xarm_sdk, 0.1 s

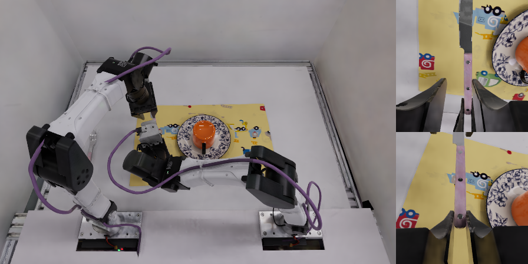R 246 147 140, 92 19 -35, 24 -96 10, 12. L 331 182 187, 32 1 -95, 21 -98 6, 31. Camera -111 12 851, 49 0 -87, 0 -100 0
right.set_servo_cartesian([246.0, 147.3, 140.1, 163.5, -68.9, 29.5])
right.set_gripper_position(113)
left.set_servo_cartesian([331.0, 181.7, 187.1, 176.6, -18.4, 13.4])
left.set_gripper_position(290)

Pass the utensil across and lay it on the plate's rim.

right.set_servo_cartesian([243.7, 100.8, 152.7, 169.2, -71.2, 21.5])
right.set_gripper_position(0)
left.set_servo_cartesian([311.3, 218.9, 177.1, 177.8, -19.9, 11.6])
left.set_gripper_position(340)
